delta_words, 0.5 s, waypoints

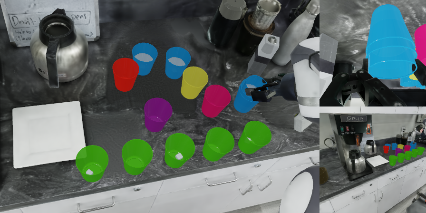R 404 743 578, -39 77 51, -80 -1 -60, 70. Camera 854, 13 83 54, 99 -15 0

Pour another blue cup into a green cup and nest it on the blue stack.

R up 1 near 1 tipaway 0 open 19
